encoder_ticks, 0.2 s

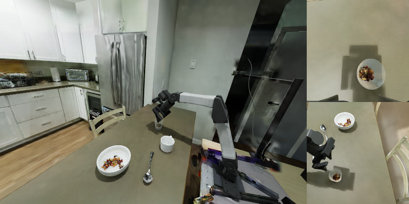R joints -12 115 109 -48 9 -3, 473 -128 129, 54 -27 -80, -25 -96 15, 74. Camera 250 560 532, 38 -86 -34, -90 -43 8
1913,3357,3286,1507,2147,2012,74

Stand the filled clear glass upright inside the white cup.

1913,3358,3283,1514,2149,2010,74
